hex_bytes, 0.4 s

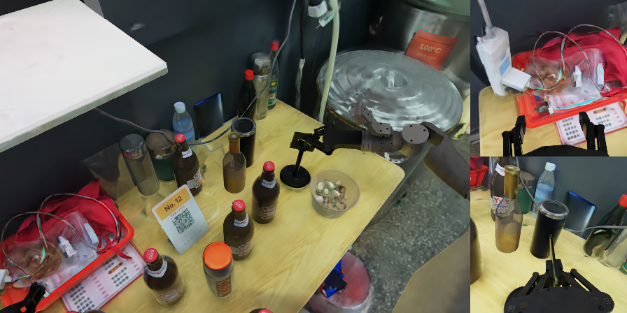R 201 614 576, -93 24 28, 21 -27 94, 3. L -408 589 148, -41 59 70, 86 -1 52, 72. Camera 798, 0 77 64, 100 0 0

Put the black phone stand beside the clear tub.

7EB7F58067F87FD8037B4800800800800800800000
